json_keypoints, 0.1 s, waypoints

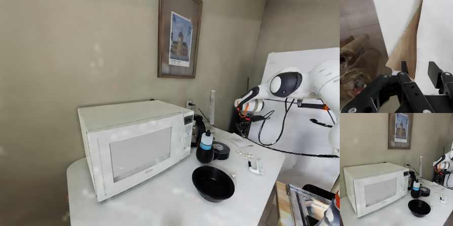R 683 345 55, 2 2 -100, -91 42 -1, 36. Camera -464 259 495, 76 58 -29, 61 -79 4
{"arm": {"points": [680.9, 342.9, 175.2, 708.8, 333.0, 55.6, 657.9, 356.9, 54.9]}}

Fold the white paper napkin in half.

{"arm": {"points": [653.9, 340.4, 259.5, 693.2, 321.8, 139.4, 614.0, 359.1, 139.6]}}
